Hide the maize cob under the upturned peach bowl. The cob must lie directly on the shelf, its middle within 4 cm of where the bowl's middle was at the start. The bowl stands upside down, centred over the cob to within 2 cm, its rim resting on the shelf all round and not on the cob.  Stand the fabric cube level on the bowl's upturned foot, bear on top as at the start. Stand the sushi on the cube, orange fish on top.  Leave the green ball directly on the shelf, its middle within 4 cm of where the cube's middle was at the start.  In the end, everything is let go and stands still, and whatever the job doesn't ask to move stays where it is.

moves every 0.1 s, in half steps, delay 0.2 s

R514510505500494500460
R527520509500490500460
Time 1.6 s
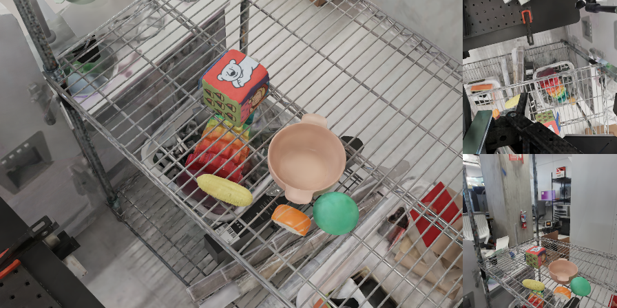C562 R433597325497599513444488582089e376525212

R551536517500480500460
R571548522498474500460
R577550522498472498465
R583554524498470498474
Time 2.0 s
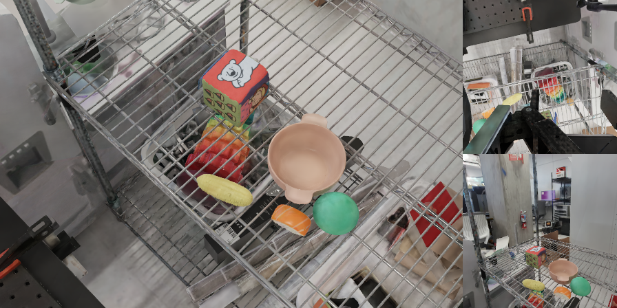C562 R436600326496599513439487578058e378524214

R586552527498468498484
R588550529498466498493
R570532526498474498500
R572532528498474498500
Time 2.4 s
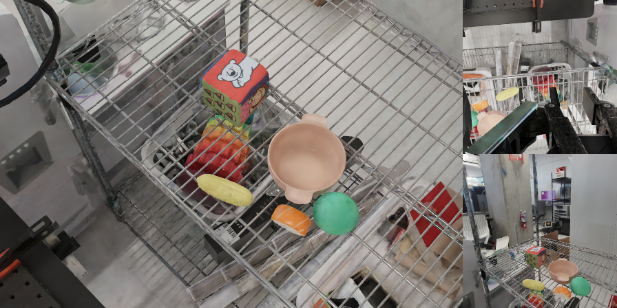C562 R447609329494599512429487569033e386521222

R576534528498472496500
R586540529498468496500
R571530524498476496500
R576536526496474498500
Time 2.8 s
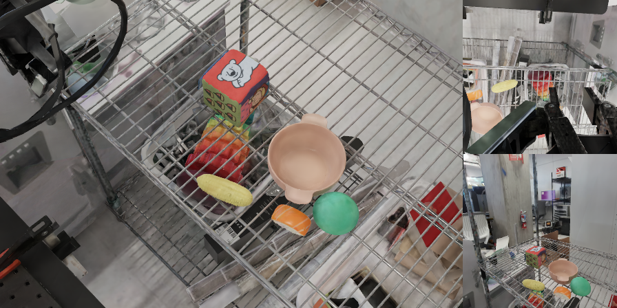C562 R455615332493599511421487560033e393519229

R580538528498472498500
R588544531498468496500
R573532524498476496500
R576536526498474498500
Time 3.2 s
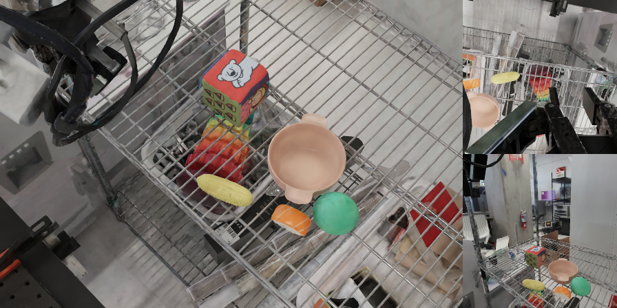C562 R464621335491599509414488550033e400519237

R580538528498472498500
R590544531498468496500
R575534524498474496500
R578538526498474496500
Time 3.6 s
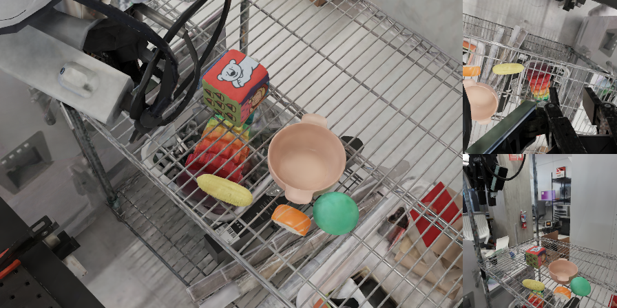C562 R473628337490599508409488540033e408520245

R582542530498470498500
R590546531498468496500
R576534526498474498500
R580540526498474498500
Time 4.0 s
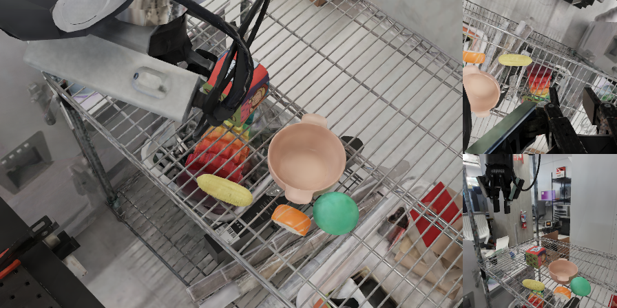C562 R481634340490599506405488528033e415522252

R582542528498472498500
R592546531498468496500
R573536524498474496500
R578540526498474496500
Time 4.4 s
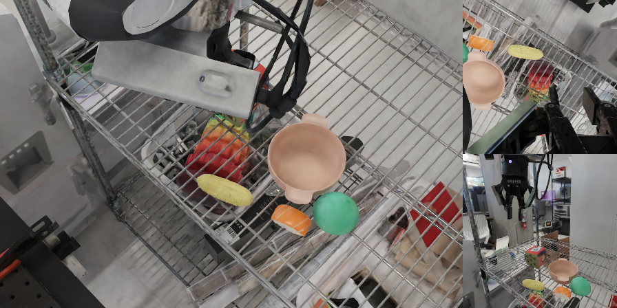C562 R490640343489599504402488517033e423526259

R582542528498472498500
R592546531498468498500
R575536524498474498500
R577540524498474498500
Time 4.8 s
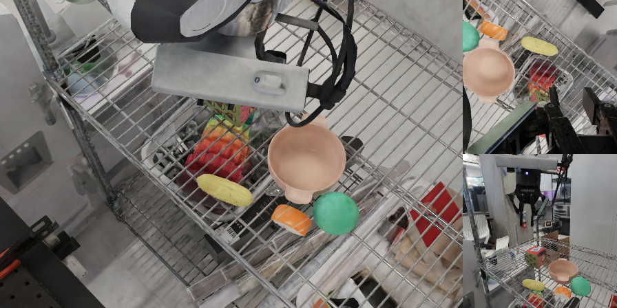C562 R499646346489599503401489505033e430531265

R579542524498470498500
R586546527496466498500
R569534522496474500500
R571538524496474500500
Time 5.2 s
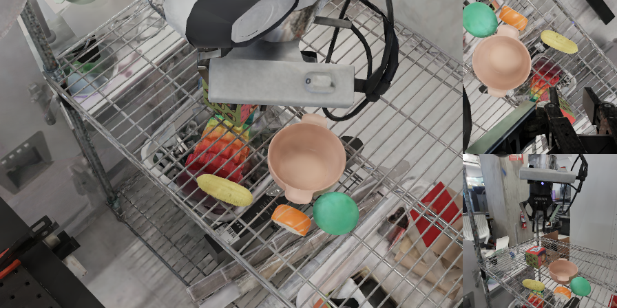C562 R509653349490600502401490493033e437538271

R575542524496472502500
R584546528496468502500
R567534522496474502500
R571540524496474502500
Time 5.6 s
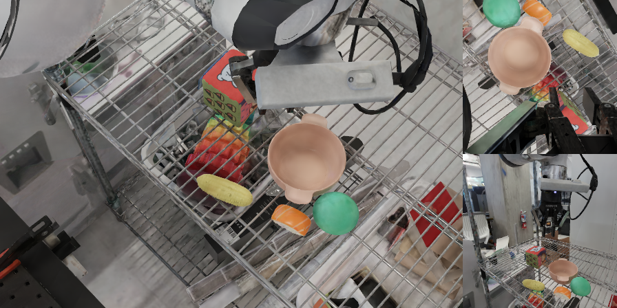C562 R518659352490600500402490481033e444546276

R576542526498472500500
R582544528498470500500
R567536522498476500500
R563534521498478502500
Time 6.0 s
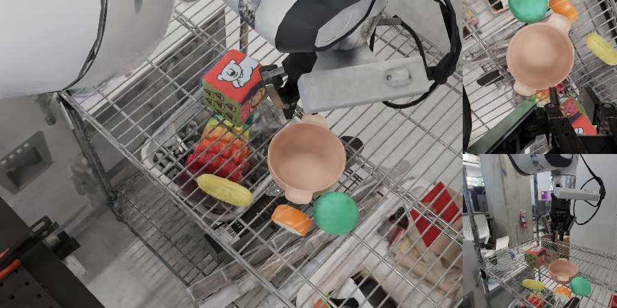C562 R526665355491600498405490470033e450555279

R557528521498478502500
R553524519498480502500
R549520517498482500500
R543518516498484500500
